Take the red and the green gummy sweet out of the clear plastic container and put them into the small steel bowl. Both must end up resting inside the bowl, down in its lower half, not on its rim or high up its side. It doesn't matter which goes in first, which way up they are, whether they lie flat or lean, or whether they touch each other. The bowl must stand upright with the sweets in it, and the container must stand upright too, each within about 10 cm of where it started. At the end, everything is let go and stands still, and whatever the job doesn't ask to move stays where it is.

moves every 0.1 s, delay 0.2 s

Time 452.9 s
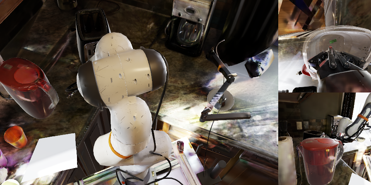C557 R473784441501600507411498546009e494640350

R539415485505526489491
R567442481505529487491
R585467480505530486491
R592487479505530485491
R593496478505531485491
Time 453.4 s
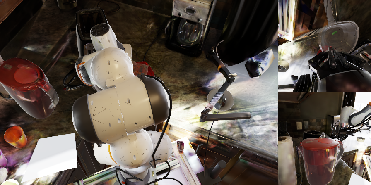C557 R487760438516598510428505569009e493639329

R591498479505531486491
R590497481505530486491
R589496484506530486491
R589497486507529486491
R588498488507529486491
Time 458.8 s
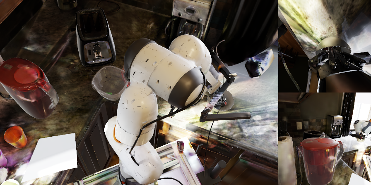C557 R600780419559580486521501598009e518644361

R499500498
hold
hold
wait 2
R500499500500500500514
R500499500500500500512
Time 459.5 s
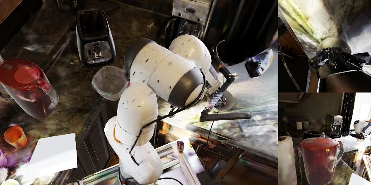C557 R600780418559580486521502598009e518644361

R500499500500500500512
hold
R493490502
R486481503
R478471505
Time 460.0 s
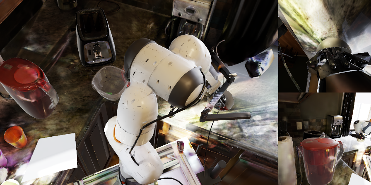C557 R599780419559580486521501598021e516643360

R471464504
R462457504
R454452503
R444456502496500501526
R437462501496500502526
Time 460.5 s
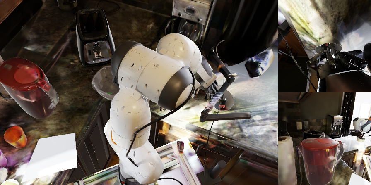C557 R591770423559580489521499598021e508641355

R424474501497499508522
R415484501498499514513
R408491501498498518500
R405493502498497520500
R403495503498496521500
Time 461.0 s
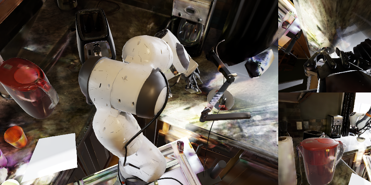C557 R564761428550586490520500598046e493639344

R402495504499496522500
R402496504499496522500
R402496504499496523500
R401496504499495523500
R400496505499495524500
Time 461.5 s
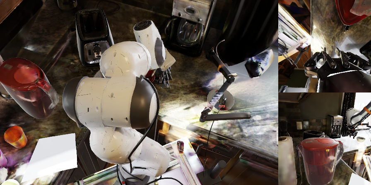C557 R526760432526596494515502599046e488639334

R399495506498495524500
R399494507498495525500
R400493508498495525500
R401493509498495524500
R415495507497495521500
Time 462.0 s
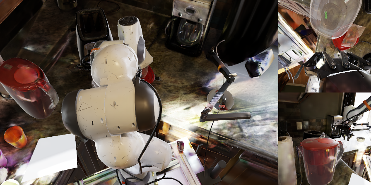C557 R492760435501600498510502599046e489639331

R429496506497496518500
R452498504496496513500
R468498503496497510500
R478498502496498507500
R481498501497498507500
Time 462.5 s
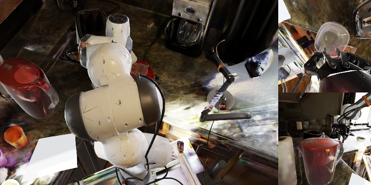C557 R476759437489599498508503600046e490639331

R482498500497498506500
R483497500497498506500
R486498500497498505500
R490498499497498504500
R495499499498499502500
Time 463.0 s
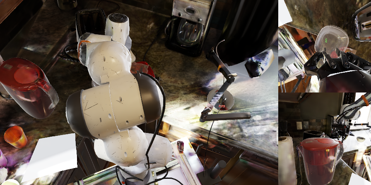C557 R472759437485599496506505600046e491639333

hold
hold
hold
hold
hold
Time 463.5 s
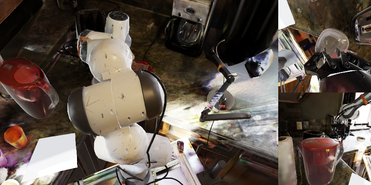C557 R471758437483598494505507600046e491639335

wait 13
R501501499
R501501499
hold
hold
hold
hold
R499513499
R497527498500499501500
R494542499500498501500
R491553501500497502500
R488555503500497502500
R488552504500498503500
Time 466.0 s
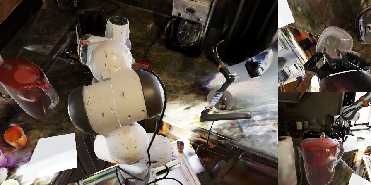C557 R471766434484598493504508600046e491639338

R488545506501498503500
R489539506
R490527506
R492517506
R493509507
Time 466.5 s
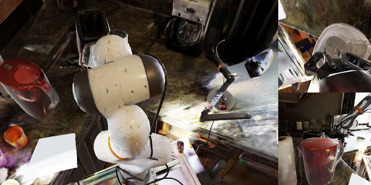C557 R469781433483598492503509600046e492639349

R494505507
R494504507
R495504505
R497504504
R498503503
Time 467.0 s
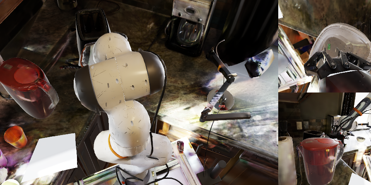C557 R467783435482598493502507600046e492640352

R499501502
R499499502
R499498502
R500498501
hold
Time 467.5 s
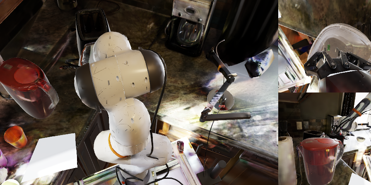C557 R467783435481598493502507600046e492640353

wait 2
R499503498
R498506497
R498508497
R498510497
R498509498
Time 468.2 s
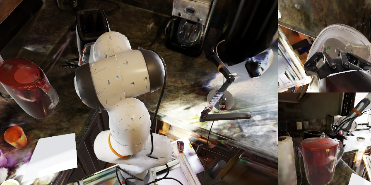C557 R467784435481598493502508600046e492640354

R499509499
R500507499
R500505499
R500505499501501499460
R500505498500500499460
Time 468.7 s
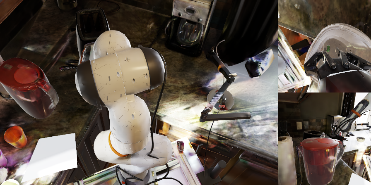C557 R466786435481598493502508600045e492640356

R500505497500500499460
R501505495499500499467
R501505494499501499477
R501505494499501499487
R501505494499501499491
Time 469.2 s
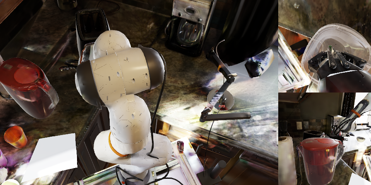C557 R466786436481598494502506600009e492640356

R501505494499501499491
R501505494499501499491
R501505495
R501505495
R501505495
R503491497
R505477499
R510453501499501496491
R515429504499502493491
R532416505499502487491
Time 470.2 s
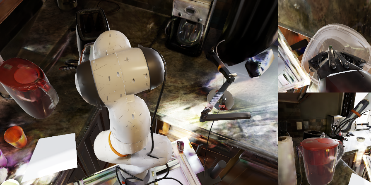C557 R466784435481598493502508600009e492640352

R549414502500503483491
R570437495500504481491
R585460490499505480491
R593481486499505480491
R596492483498505480491
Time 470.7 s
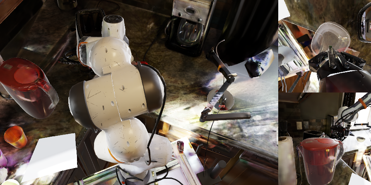C557 R480762437497600493504507600009e491639338

R596497481498505480491
R595496481498505480491
R594495482499504479491
R593495484500504479491
R593495486501504479491
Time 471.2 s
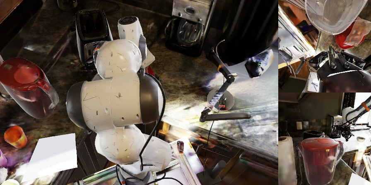C557 R513763432518598489511510599009e490639336

R592496486501504480491
R592498487501504480491
R592499488501503481491
R592501489500503481491
R592501489500503482491
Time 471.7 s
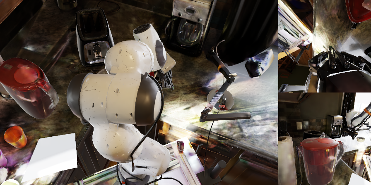C557 R546764426541590487516507598009e491639340

R589501490500504482491
R587500493500504483491
R574498498501503485491
R561497501501502488491
R541495504502501492491
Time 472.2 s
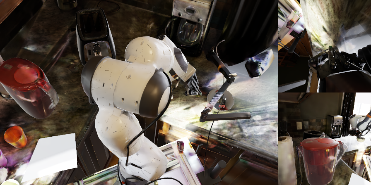C557 R575766420558580483521505598009e497639348

R527493506502500494491
R519491506502500496491
R516489505502500496491
R515489504502500496491
R515489503502500496491
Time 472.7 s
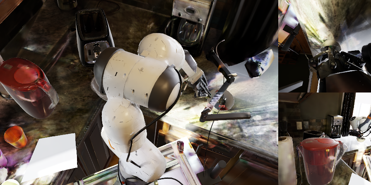C557 R582768421561577483522504597009e502639352

R512491502501500497491
R508494500
R504497500
R501499500
hold
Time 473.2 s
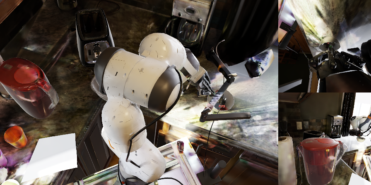C557 R585765422563576484522502597009e502639352

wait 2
R506506498501499501491
R513513497501499503491
R519520495502499504491
R523525494502499505491
R522525496502498505491
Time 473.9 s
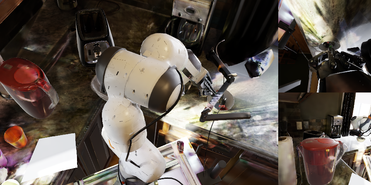C557 R589768420563577486521501598009e505640354

R519524498501499504491
R515520501501499503491
R512518502
R510516503
R510515502
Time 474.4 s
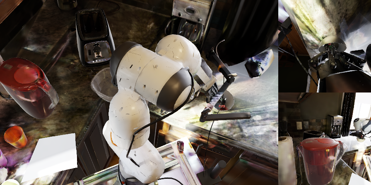C557 R596775418560579487520501598009e512641357

R510514502
R510514502
R507511502
R505508503
R502505503
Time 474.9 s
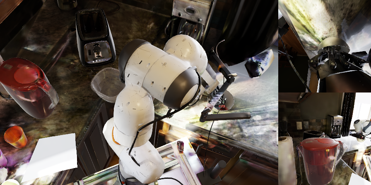C557 R599779418560579487520501598009e516643359

R501502503
R501501503
R501501503
R501501502
hold
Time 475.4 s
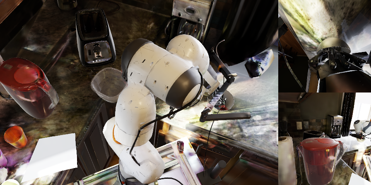C557 R599779418560579488520501598009e517643360

hold
hold
hold
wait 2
R500500500500500500514
R500500500500500500512
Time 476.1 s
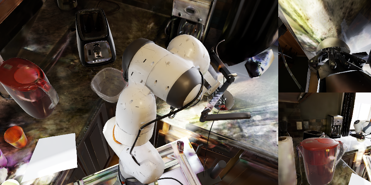C557 R599780419559580488520500598009e517643360

R500500500500500500512
hold
R494492501
R488485502
R480476504
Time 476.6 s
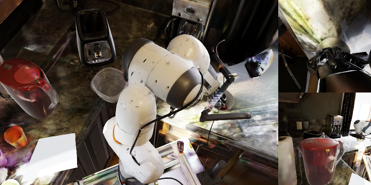C557 R599780419559580488520500598021e516643360

R473468504
R462460503
R454455500
R448453496496501499540
R446452494496501499540
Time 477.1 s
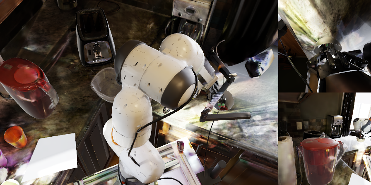C557 R593771424559580491519497598021e510641356

R445453492496501499540
R445454491496500500540
R451460490495500500540
R457466488495501501536
R470479486496501501526
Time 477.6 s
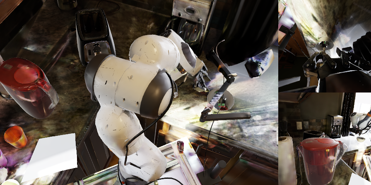C557 R577755429560579491519497598062e496639346

R479490485496501502517
R486497484496501502508
R488501484495501502500
R488501485495501502500
R489500486496501502500
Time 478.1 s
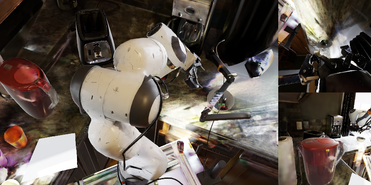C557 R572750429561579491519496598088e490639340

R490499489497501502500
R492498493
R496498496
R498499498
hold
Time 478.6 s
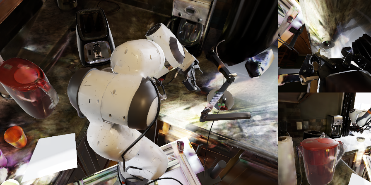C557 R569750425559579488520500598088e489639338

hold
R501501501
R501501502
R501501502
R501501502
R501501502
R501501502
R501501502
R501501502
R501501502
R501501502
R501500502
R501500502
R501500502
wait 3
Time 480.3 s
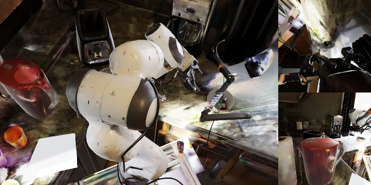C557 R569750425559580488520501598088e489639338

hold
hold
hold
hold
hold
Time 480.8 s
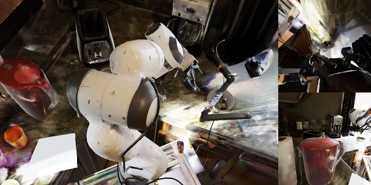C557 R569750425559580488520501598088e489639338

hold
hold
hold
hold
hold
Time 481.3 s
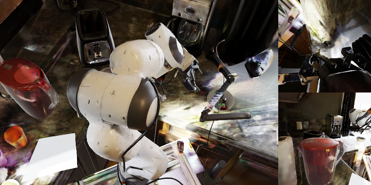C557 R569750425559580488520501598088e489639338

hold
hold
hold
hold
hold
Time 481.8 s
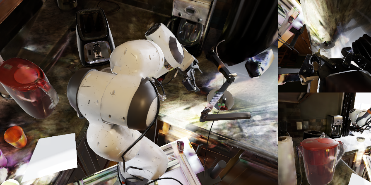C557 R569750425559580488520500598088e489639338

done
